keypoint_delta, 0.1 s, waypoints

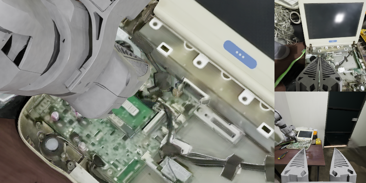R 43 591 -141, 57 34 75, 80 -3 -60, 119. L -5 761 335, 32 90 30, 69 0 -72, 0. Camera 804, 0 93 38, 100 1 0

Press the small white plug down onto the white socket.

L499499500500500497500501497
